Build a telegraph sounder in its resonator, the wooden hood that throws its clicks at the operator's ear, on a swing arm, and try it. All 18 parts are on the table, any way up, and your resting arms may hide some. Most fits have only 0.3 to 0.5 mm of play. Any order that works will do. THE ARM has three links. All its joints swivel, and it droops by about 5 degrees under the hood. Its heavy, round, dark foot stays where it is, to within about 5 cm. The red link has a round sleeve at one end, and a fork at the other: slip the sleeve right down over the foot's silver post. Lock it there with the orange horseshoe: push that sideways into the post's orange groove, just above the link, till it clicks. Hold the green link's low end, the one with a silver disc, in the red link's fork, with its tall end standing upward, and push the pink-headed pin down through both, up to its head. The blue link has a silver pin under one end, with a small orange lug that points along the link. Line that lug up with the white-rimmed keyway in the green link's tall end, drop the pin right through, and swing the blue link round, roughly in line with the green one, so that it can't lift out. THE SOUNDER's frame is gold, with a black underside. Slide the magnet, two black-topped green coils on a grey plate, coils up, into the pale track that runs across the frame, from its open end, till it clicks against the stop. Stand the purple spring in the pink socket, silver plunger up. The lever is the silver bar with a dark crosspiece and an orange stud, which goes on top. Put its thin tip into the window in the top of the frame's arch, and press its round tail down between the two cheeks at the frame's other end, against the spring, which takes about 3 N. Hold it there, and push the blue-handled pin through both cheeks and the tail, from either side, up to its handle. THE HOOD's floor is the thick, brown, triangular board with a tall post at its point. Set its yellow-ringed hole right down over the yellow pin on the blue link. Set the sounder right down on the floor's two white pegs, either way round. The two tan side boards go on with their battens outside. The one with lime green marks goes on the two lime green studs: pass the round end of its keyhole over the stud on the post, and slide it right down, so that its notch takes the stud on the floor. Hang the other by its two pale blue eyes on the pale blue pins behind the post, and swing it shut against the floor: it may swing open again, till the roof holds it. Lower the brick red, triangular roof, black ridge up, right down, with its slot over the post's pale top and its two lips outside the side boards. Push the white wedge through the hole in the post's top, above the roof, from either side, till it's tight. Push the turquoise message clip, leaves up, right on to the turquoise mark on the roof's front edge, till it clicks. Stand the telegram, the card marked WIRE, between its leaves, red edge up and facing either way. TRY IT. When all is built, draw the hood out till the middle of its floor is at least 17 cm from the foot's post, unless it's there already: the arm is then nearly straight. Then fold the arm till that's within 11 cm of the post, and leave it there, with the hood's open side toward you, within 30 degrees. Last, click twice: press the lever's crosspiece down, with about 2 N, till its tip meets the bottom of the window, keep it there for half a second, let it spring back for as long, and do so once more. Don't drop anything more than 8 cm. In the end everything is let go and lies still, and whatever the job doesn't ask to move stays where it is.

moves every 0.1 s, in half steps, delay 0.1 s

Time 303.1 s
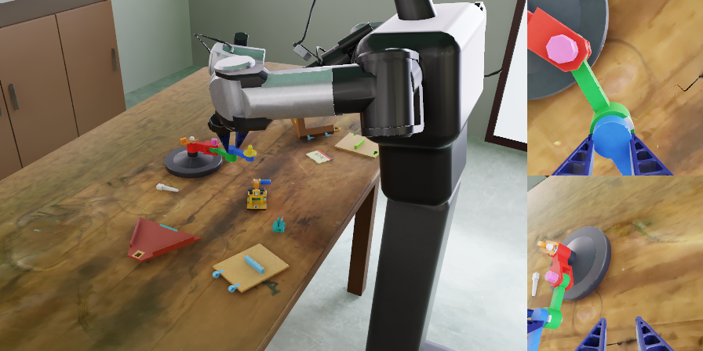C531 R509658619414551503535554576022e633614634 L478678580492595529594498535026e487602498

L508502509500508500490
L511504512498506499490
L509504511499506498490
L508504509499498498490
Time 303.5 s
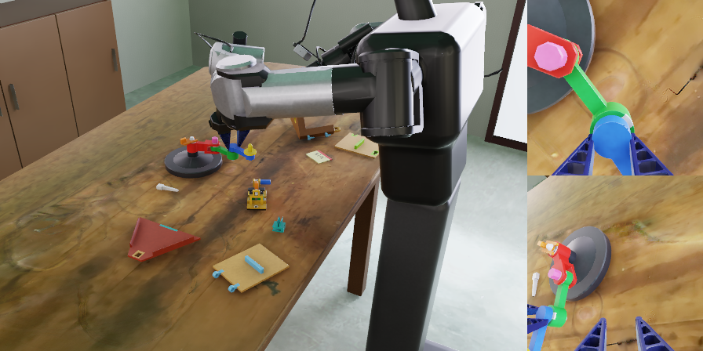C531 R509658619414551503535554576022e633614634 L479678582493595529595498530026e488602500

L510504509498490499490
L510504509498490499490
L508502502
L505502497
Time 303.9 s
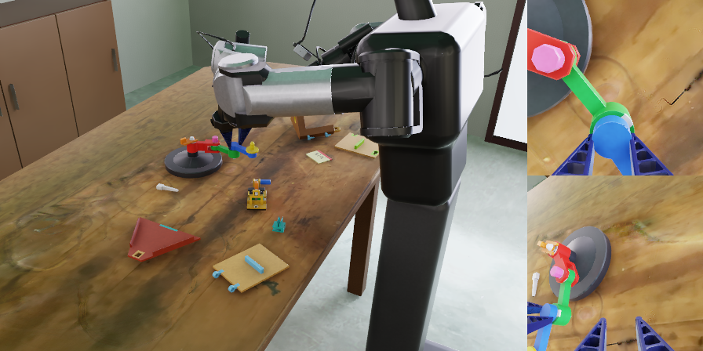C531 R509658619414551503535554576022e633614634 L479678584491595529593498536026e489602502

L505504497
L505504497
L505504497
L505504497
L505504497
L505504497
L502502499
L500500500500500500490
L501500498500500500514
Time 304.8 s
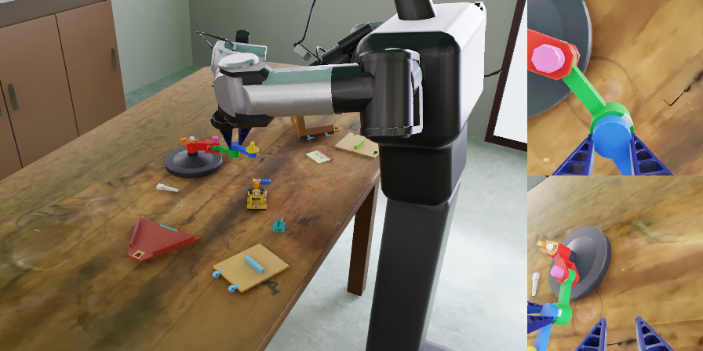C531 R509658619414551503535554576022e633614634 L479678584491595529593498536026e489602502

L501502498500500500507
hold
hold
hold
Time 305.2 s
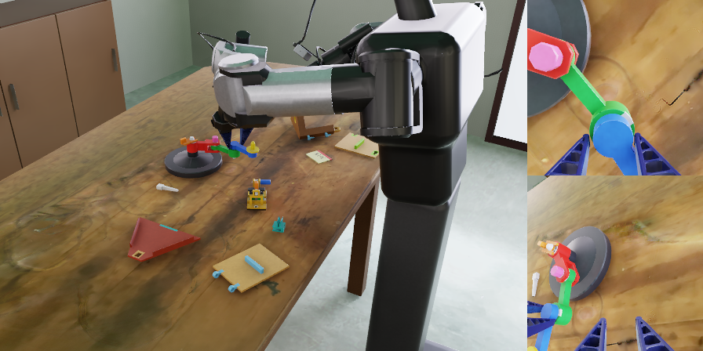C531 R509658619414551503535554576022e631612635 L479678584491595529593497536033e489602501

hold
R505506510493506488500 L502482494
R513512520487510473500 L506466487
R513508527488512469500 L505456489
R515508527489514467500 L502458492
R515510525489516467505 L501474496
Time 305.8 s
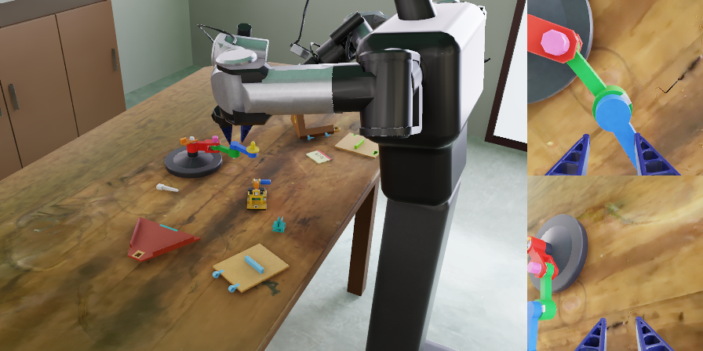C531 R513660623428569504554552567022e625606639 L480671581492595529593497536033e488599499

R513508527488516469505 L500490500
R513510525488516469505
R513510527491518468500
R512510524491518468500
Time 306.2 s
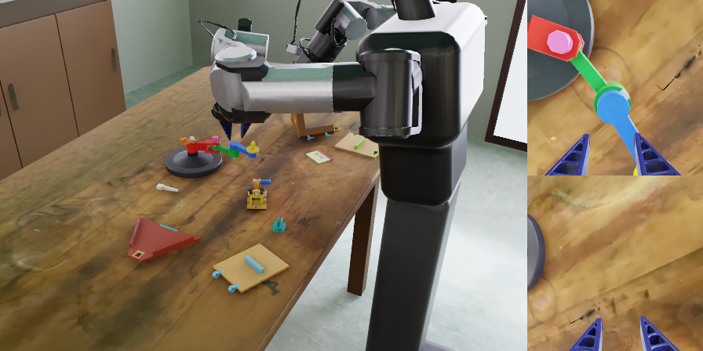C531 R517663629447585506573541555029e615604642 L480670581491595529593497536033e487598499

R512508524493518469500
R514510523493520469500
R515510521493520469500
R514510523495520469506
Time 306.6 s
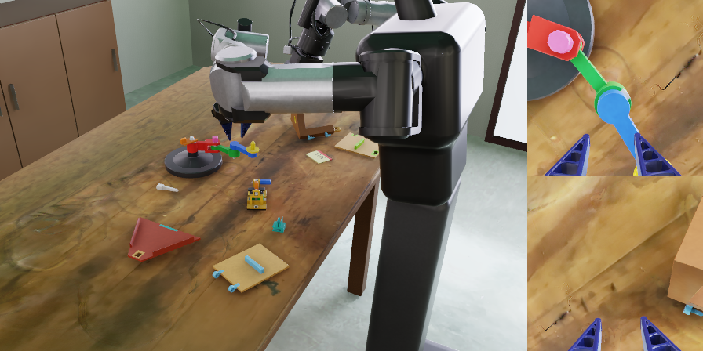C531 R520665633470595507588525541029e603604643 L480670581491595529593498536033e487598499

R512510522495520469506
R513510520496520470505
R512508516499518475500
R509506513499512481500
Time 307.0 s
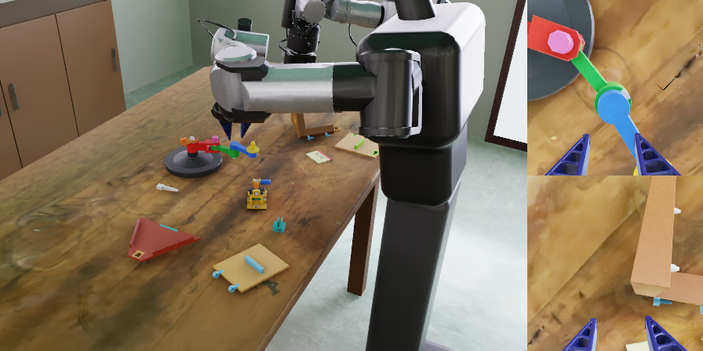C531 R523667638492599507596506528036e592604642 L480670581491595529593498536033e487598499

R504504507499506489500e481474501
R504502507499506489500e483470501
R509504513500510485500
R507506511500510485500
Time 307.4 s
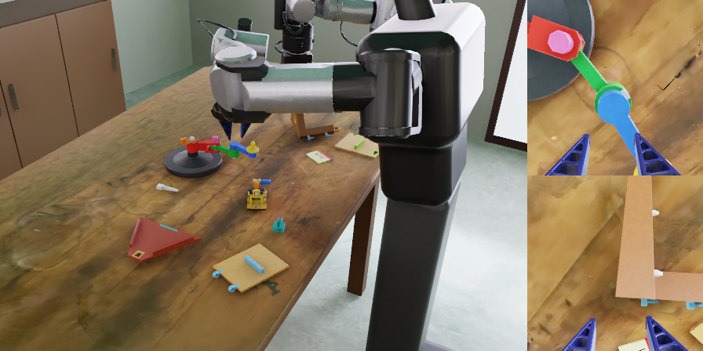C531 R525668640501600507598497522036e586601641 L480670581491595529593498536033e487598499

R508506509501510484500
R504502507501506490500e480476496
Re493476502
R503498505
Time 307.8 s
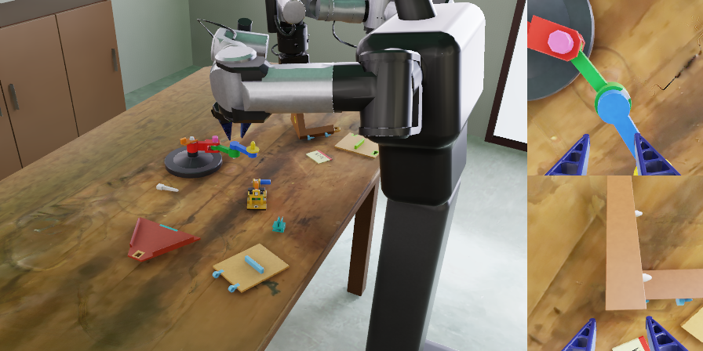C531 R526669641508599507598491518036e582599640 L480670581491595529593498536033e487598499

hold
hold
R502518501
R503532503
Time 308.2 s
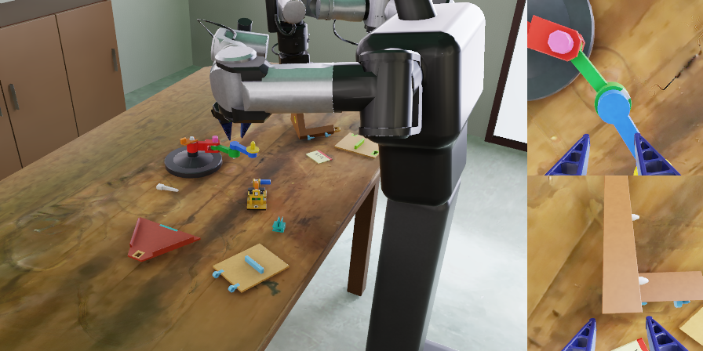C531 R526670641508599507598491518036e582599640 L480670581491595529593498536033e487598499

R508532502499502498500
R504524499
R502522501e501492502
R504522501e503490503
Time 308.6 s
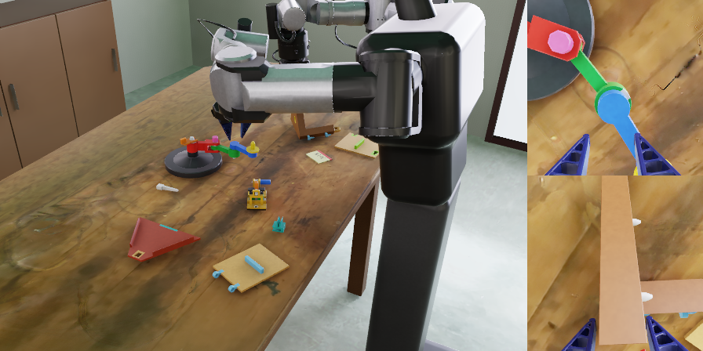C531 R526676641509599506598491517036e583600640 L480670581491595529593498536033e487598499

R505514506
R502512501
R502514501
R502518501
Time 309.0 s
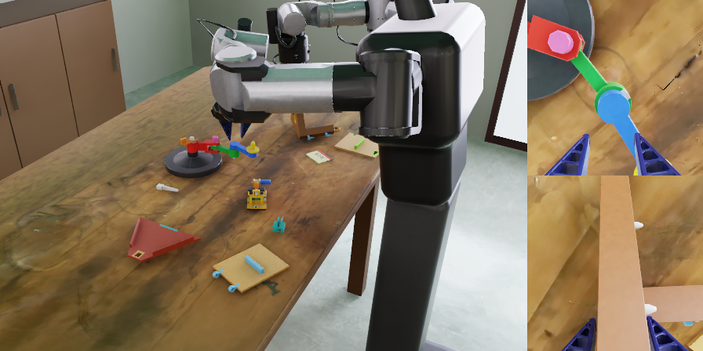C531 R527678642509599506598490517036e583600640 L480670581491595529593498536033e487598499

R502514501
R502508499
hold
R501502498500500500464
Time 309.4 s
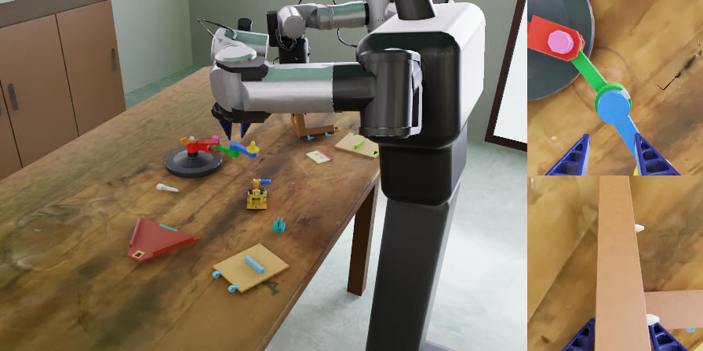C531 R527680642509599506598490517036e583600640 L480670581491595529593498536033e487598499

R501502498500500500464
R500502500500500500479
R500502500500500500479
R500502500500500500479
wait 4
R501486498 L482500476
R501470498 L467500450
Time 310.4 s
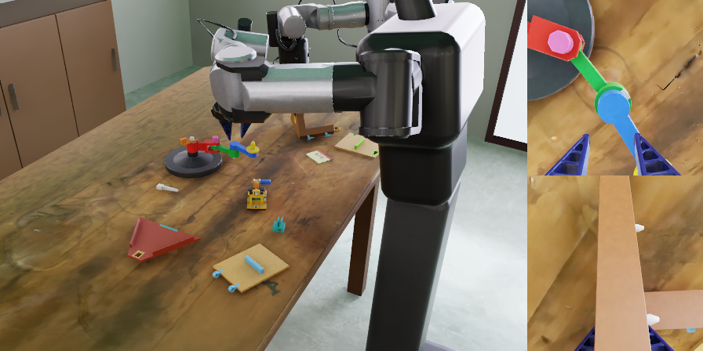C531 R527679642509599506598490517022e583600640 L479670580492595529594497535033e487598497

R500458500 L456502437
R497470503 L479502465
R502474494494504500490 L477502464
R509470484488510497490 L469500451
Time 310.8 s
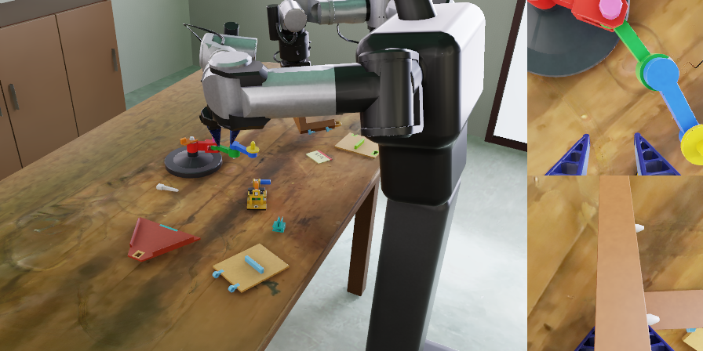C531 R528674641510599504598490516022e583597641 L473670571492595529594497535033e485597488

R508466486487514494490e499472502 L454502436
R505478491492508498490e498472501 L477502464
R507482496492510498490 L477502464
R511478483485514494490 L469500451
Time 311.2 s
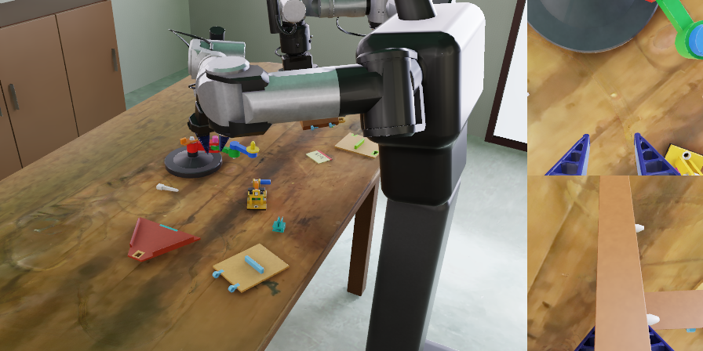C531 R530670637513599495599488510022e583594641 L467670561492595529594497535033e484597479

R511474483483518493490 L454502436e502508451
R503482488490510497490 L477502464e502512473
R505484491490510497490 L475502463
R509480484485516494490e500480500 L467500450
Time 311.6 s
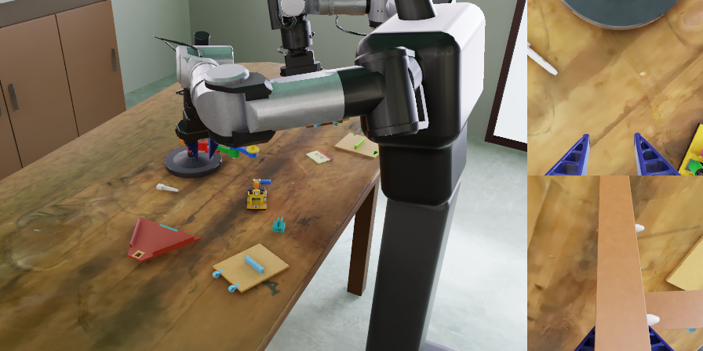C531 R532666634516597484599484502022e583593641 L460670552492595529594497535033e484598471

R512476481483518493490e502476501 L454502436
R508484494493512496490 L475502463
R507484492491512495490 L474500461
R510480482485516494490 L467500450
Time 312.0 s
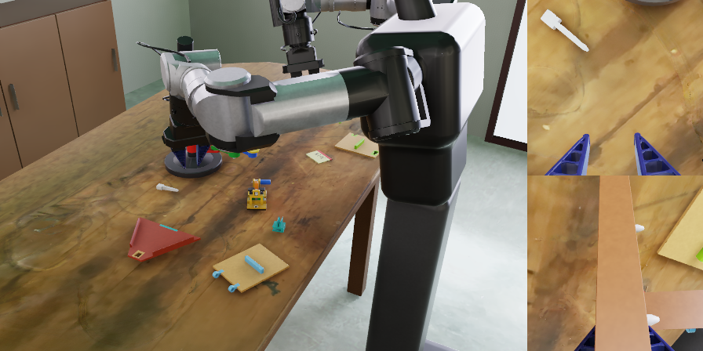C531 R534663631518595473598479493022e584591641 L454670542492595529594497535033e485597465

R508478479483518495490 L455502434
R506486487490510497490e504484501 L473502463
R506486487491510495490e504482501 L472502460
R506482481487514494490 L467500450
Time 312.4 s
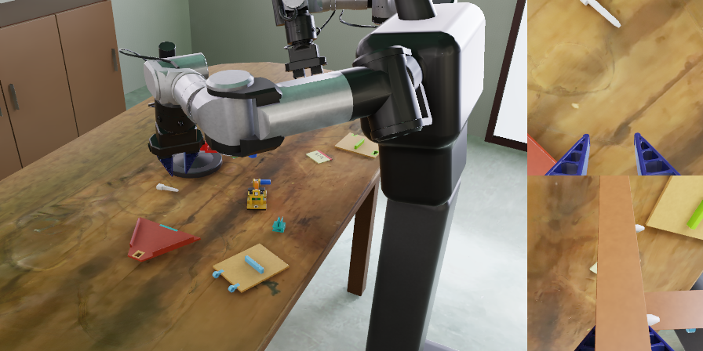C531 R536660627518591463596475486022e585590641 L448670533492595529594497535033e486596460

R505480476485518494490 L455500434
R504486487490512497490 L473500463e503508488
R500488485488512497490 L472502460e505510489
R499484477485516494490 L467502450
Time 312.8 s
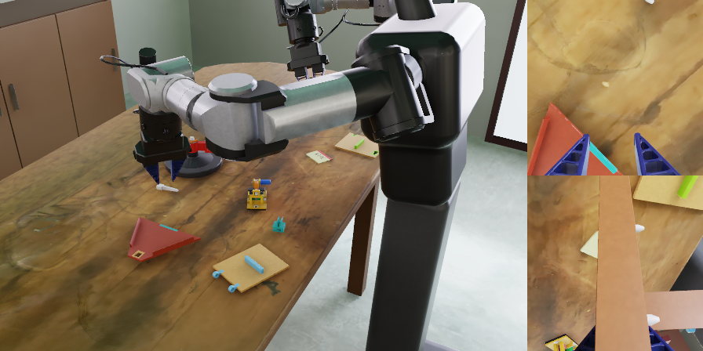C531 R536658623517587453593470478022e586590642 L441670524492595529594497535033e488596456

R500484471483518493490e506490502 L457502433
R499490481490510497490e506486502 L475502459
R497492480489516495490 L492502485
R491484462479524492490
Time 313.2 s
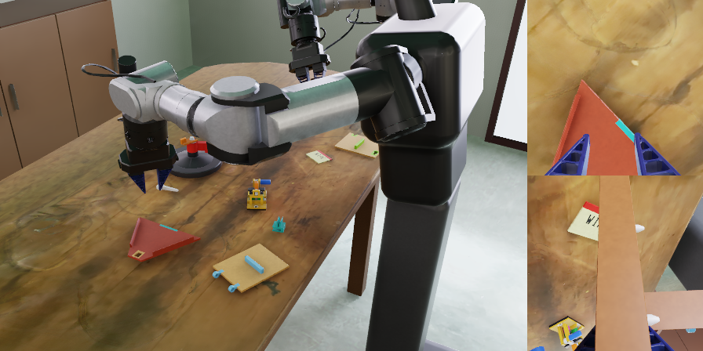C531 R536655618514580442588463471022e587590642 L435670515491595529593498536033e488596454

R488488457476528491490
R483488458476528491490
R482492457476528491490
R479494458478528491490
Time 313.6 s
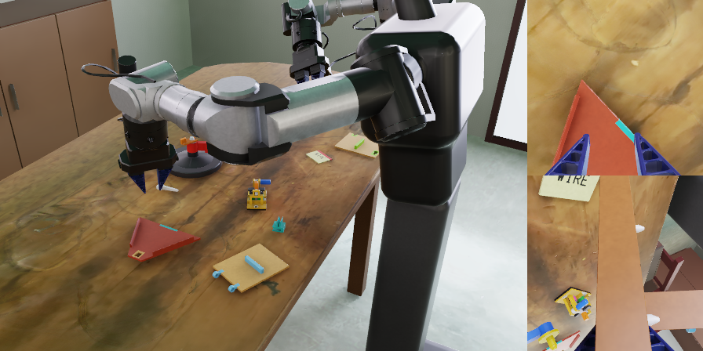C531 R533654608506568427578451461022e589593643 L435670515491595529593498536033e488596454

R479494458478528489490
R479494458476528491490
R479494458476528491490
R479496458476528489490
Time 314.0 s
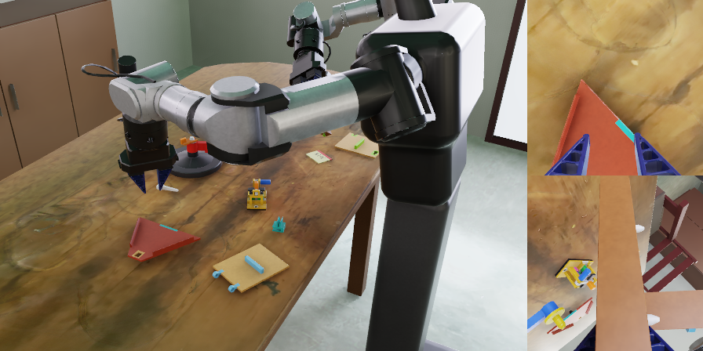C531 R528654600494555416564438455022e593596643 L435670515491595529593498536033e488596454

R477494458476528489490
R479494458476528489490
R477494460476528491490
R477496460476526491490
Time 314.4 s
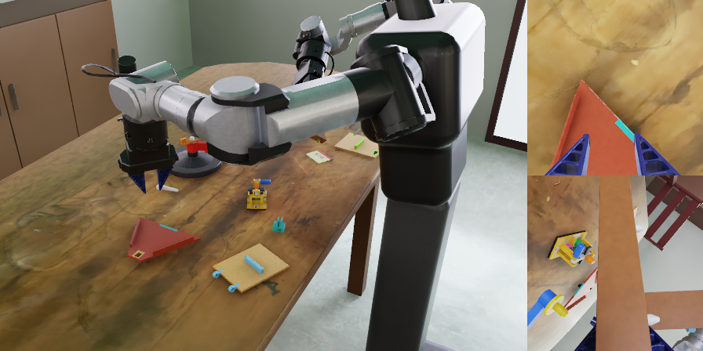C531 R523653591479540411548425455022e598600643 L435670515491595529593498536033e488596454

R474496461476526489490
R472496462476528489490
R468498466476528489490e529540492
R467500469476528489490e528550490
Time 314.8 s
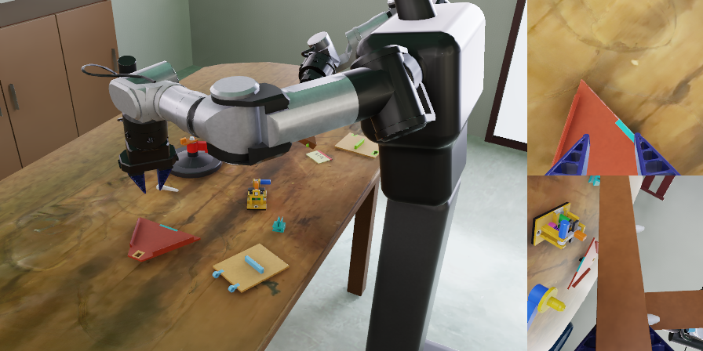C531 R517654584463528411531414460022e603605643 L435670515491595529593498536033e488596454

R460498473475528493490
R459500477476526491490
R457504483476526489490
R455504491476528491490e519560477
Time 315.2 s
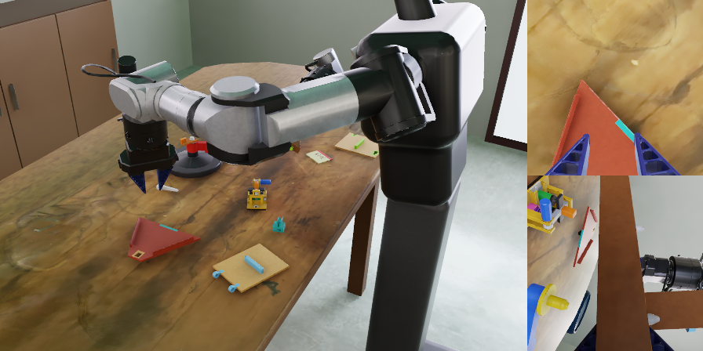C531 R508656579447517417517406470022e607615640 L435670515491595529593498536033e488596454

R456506495474528490490e522568469
R454504501474528490490
R472500502487516496490
R477500499488514497490
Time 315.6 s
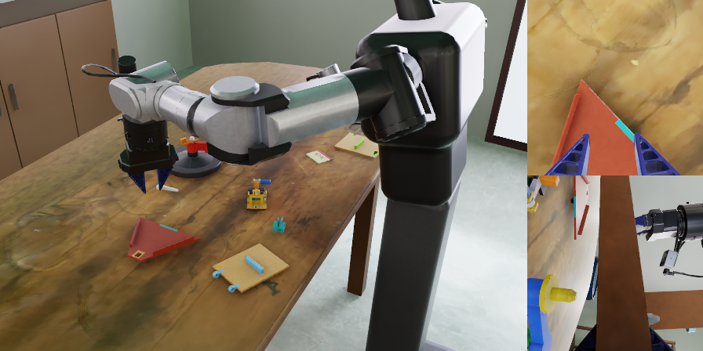C531 R500658579434509425506402483022e610625635 L435670515491595529593498536033e488596454

R470502502485518495490e513544470
R473502498485516495490e514548467
R482496503490510499490
R489498501496504501490
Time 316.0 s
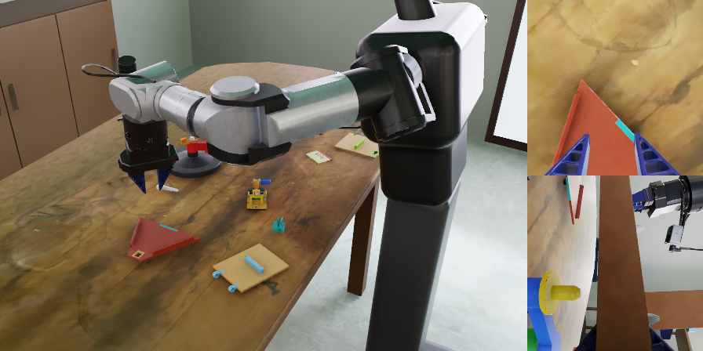C531 R495660579427505432501400491022e611632630 L435670515491595529593498536033e488596454

R491504502496504499490
R493508502e504522480
R493508502498502499490e502526478
R490506505496504501490
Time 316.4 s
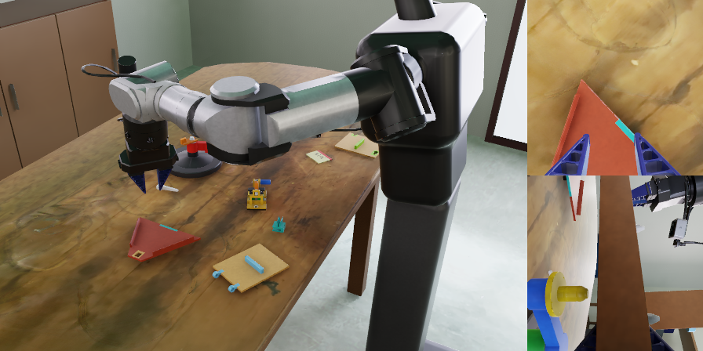C531 R494662579426506434499400492022e611635628 L435670515491595529593498536033e488596454

R491506503
R496502501
R498496501
R498492499
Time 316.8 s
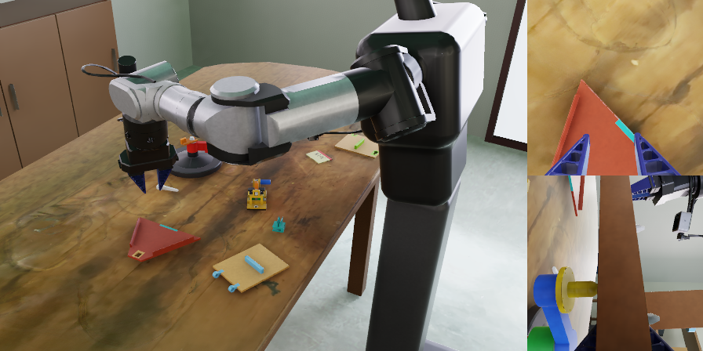C531 R493664579425505435499400494022e611637626 L435670515491595529593498536033e488596454

R498492499
R498492499
R498492499
R498494499
R498496499
hold
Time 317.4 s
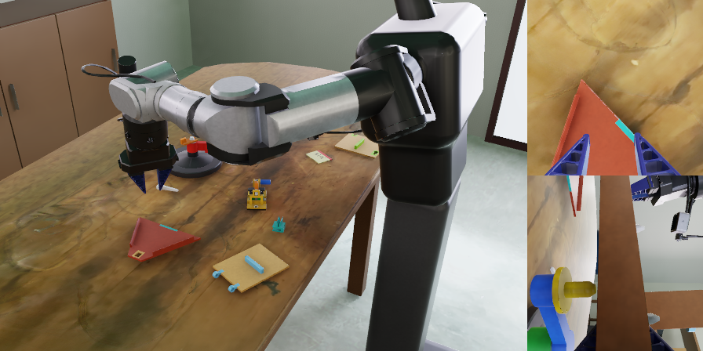C531 R493663579425504434500400494022e611637625 L435670515491595529593498536033e488596454

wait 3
R503500505498496506490
R505500510496490513490
R503510511496494507490
R497518510
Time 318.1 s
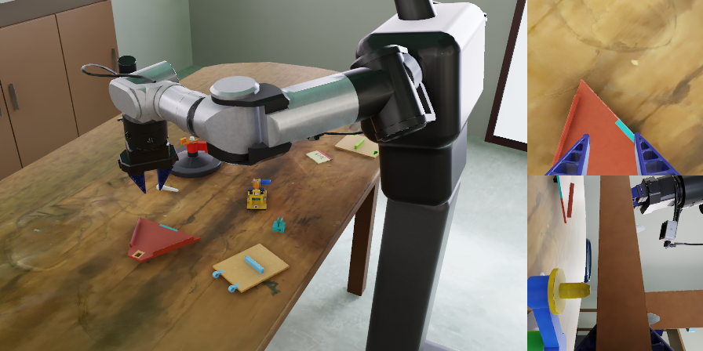C531 R494663580428498431506400496022e609639624 L435670515491595529593498536033e488596454

R499510502
R500512500
R501516498
R500512500
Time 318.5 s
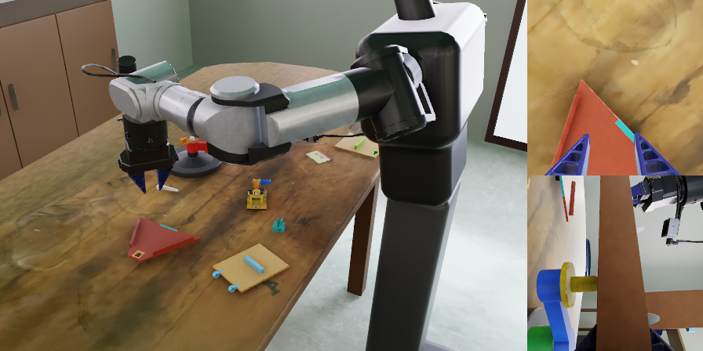C531 R493665581428498431506400497022e608640623 L435670515491595529593498536033e488596454

R500512500
R500516500e500512487
R502514499e502510488
R501514504
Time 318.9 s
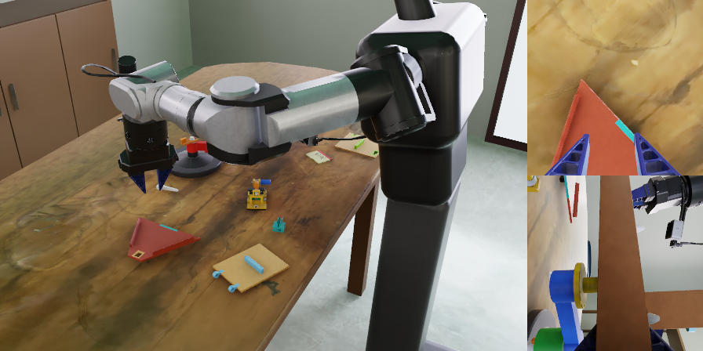C531 R493667580428498431506400497022e607642621 L435670515491595529593498536033e488596454

R501518504
R499514504
R499512502
R500516500
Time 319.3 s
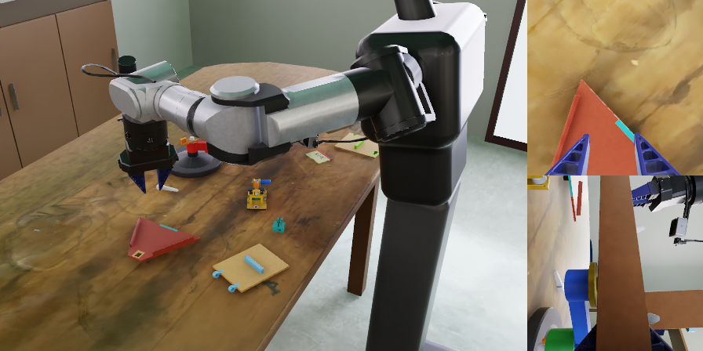C531 R493669581428498431506400497022e606643620 L435670515491595529593498536033e488596454

R500514500
R500508500
R500504500
R501504498
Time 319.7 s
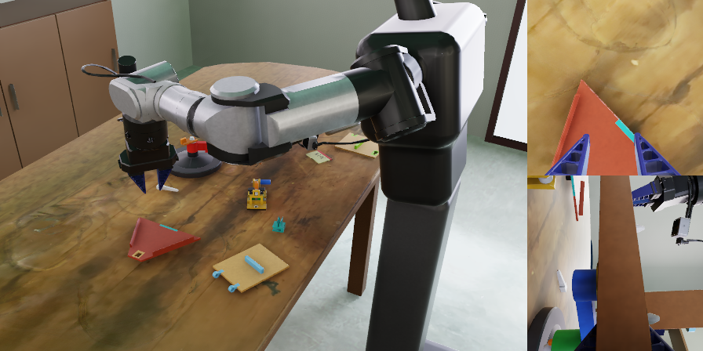C531 R493671581428498431505400497022e606643620 L435670515491595529593498536033e488596454

R502504499
R502504499
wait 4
R500502500500500500514
R500502500500500500512
R500500500500500500510
hold
hold
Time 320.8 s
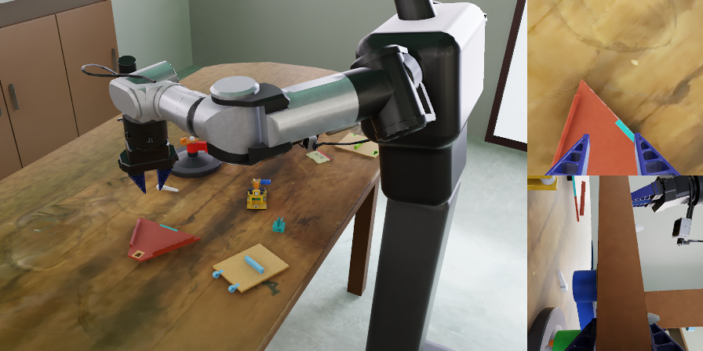C531 R493671581428498431506400497033e606643620 L435670515491595529593498536033e489596453

hold
R511502512 L527506508502506499500
R522502523 L556512517504512499500
R526502531 L563514519504512501500
R522486538 L565512521506514502505
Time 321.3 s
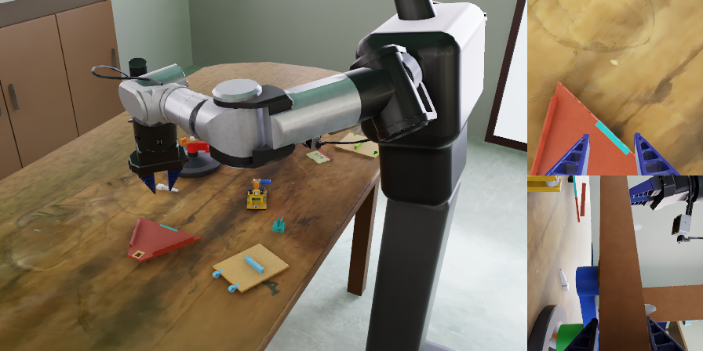C531 R497671584428498431505400497033e608642621 L444672518493595531595497531033e490596449

R520474546 L567512522508514502505
R516468544 L561512518506512500500
R512462545 L561514518506512502505
R509452548 L563512521506512502500
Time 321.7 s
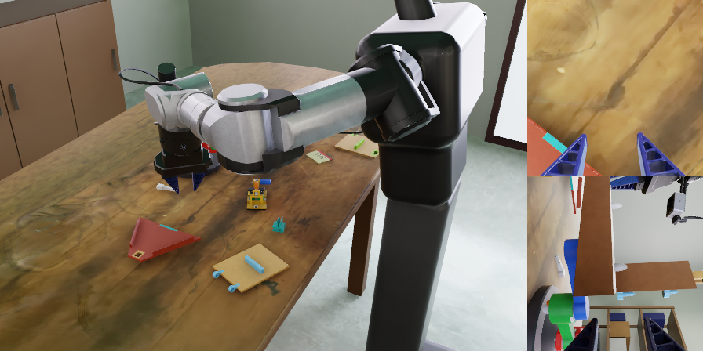C531 R500665593428498431505400497033e612637625 L457674522495593537597497522039e493596444

R505448552 L565514519506514500500
R502468528 L565514519508514502500
R500488508e506504495 L568514518506512502500
Re505510491 L565514519506512502500
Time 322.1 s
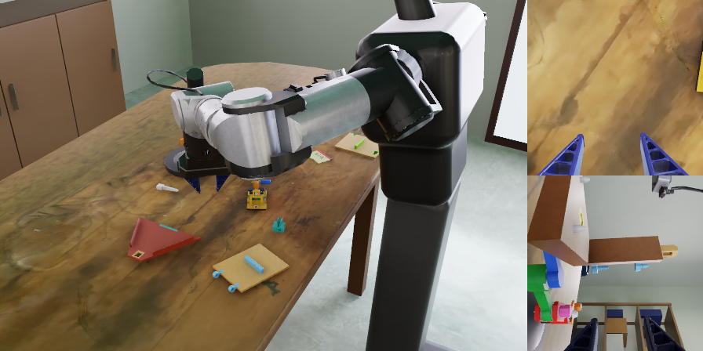C531 R501659599428499431505400496033e613634628 L470677526498591541599497513041e495596441

R499496502 L563514519506512502507e510516488
L566514517506512502507e510520488
L561512520508512500500
L538506513506508500500
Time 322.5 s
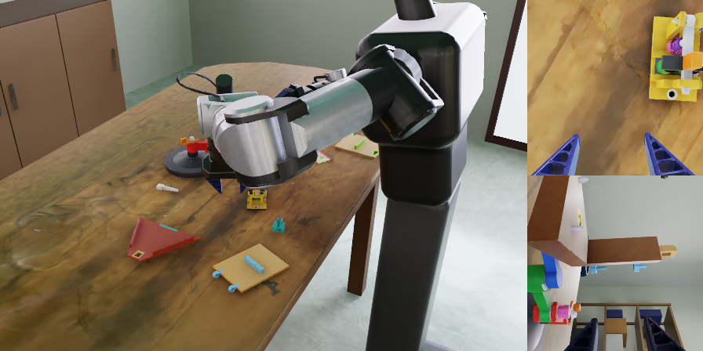C531 R501658599428498431506400496033e613635628 L483680530500589546600498504047e496599439

L531506509504506501500
L532506512504506501500
L533506510502506501500
L525506507
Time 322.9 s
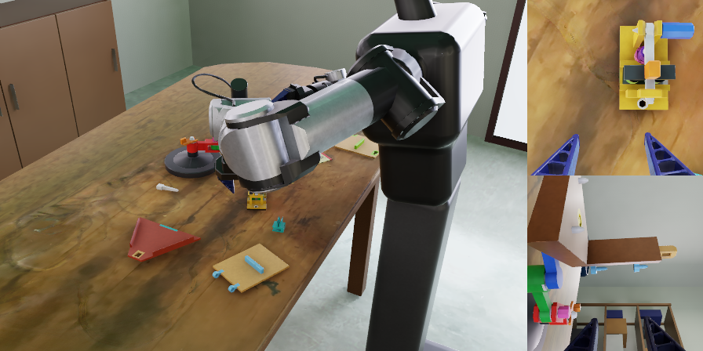C531 R501658599428498431506400496033e613635628 L488681532500588548600499500047e497600438

L521506506502504501500
L519504506
L517502505502504499500
L517504505
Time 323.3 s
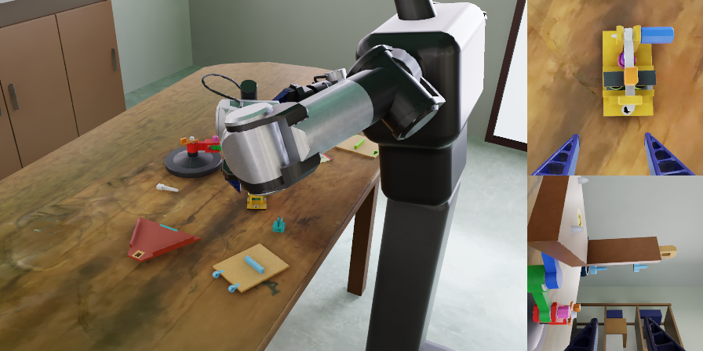C531 R501658599428498431506400496033e613635628 L492681533501587549600499498047e497601438

L515504505502502501500
L513502506
L507502504
hold
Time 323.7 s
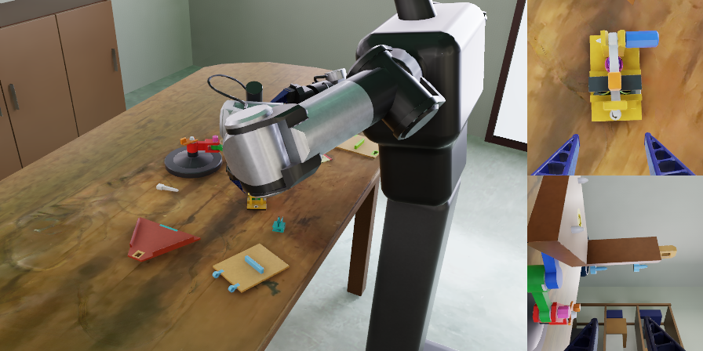C531 R501658599428498431506400497033e613635628 L494682534502587549600500497047e497602438

hold
hold
L502516509
L502528515
L505526512
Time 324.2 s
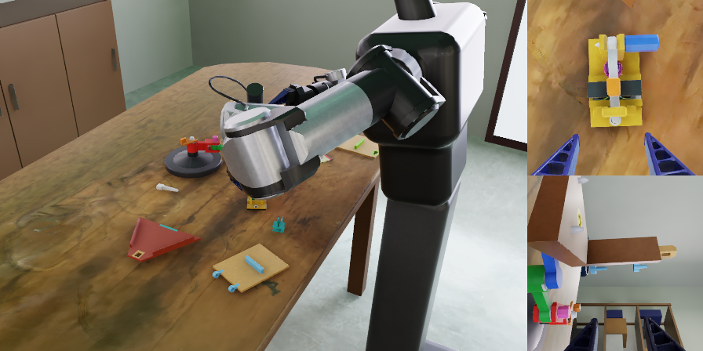C531 R501658599428498431506400497033e613635628 L494685536502587550600500497047e497604440

L501520511500498500500
L499518510
L502518507
L501514504
